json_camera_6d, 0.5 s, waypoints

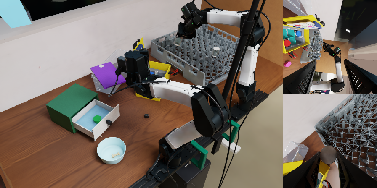R 222 -327 1384, -29 17 94, 95 19 25, 39. L 12 -156 1026, 21 -58 78, -9 -81 -58, 65. Camera 881, 0 -75 -66
{"right": {"position": [0.222, -0.327, 1.384], "rotation": [0.132, -0.968, 0.213, 0.949, 0.185, 0.254], "gripper": 0.039}, "left": {"position": [0.012, -0.156, 1.026], "rotation": [-0.973, -0.051, 0.225, -0.091, -0.811, -0.578], "gripper": 0.065}}

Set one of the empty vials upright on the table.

{"right": {"position": [0.124, -0.270, 1.238], "rotation": [0.255, -0.634, 0.730, 0.582, 0.703, 0.407], "gripper": 0.000}, "left": {"position": [-0.004, -0.157, 1.030], "rotation": [-0.962, -0.254, 0.104, 0.131, -0.759, -0.638], "gripper": 0.066}}
